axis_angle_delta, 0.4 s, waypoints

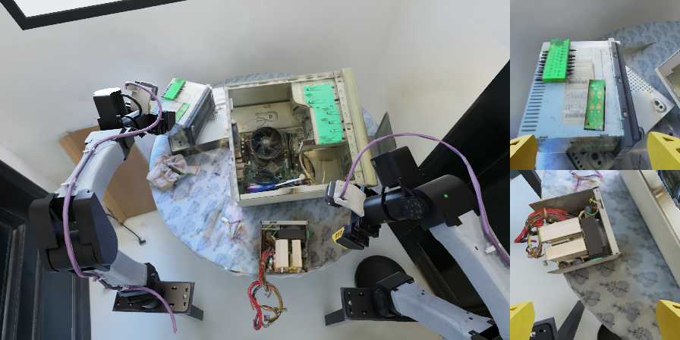R 151 -162 237, 12 53 -84, 97 -26 -2, 80. L 472 324 240, 85 -27 -46, -30 -96 1, 69. Camera -100 18 861, 52 3 -85, 3 -100 -1

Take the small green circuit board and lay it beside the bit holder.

done
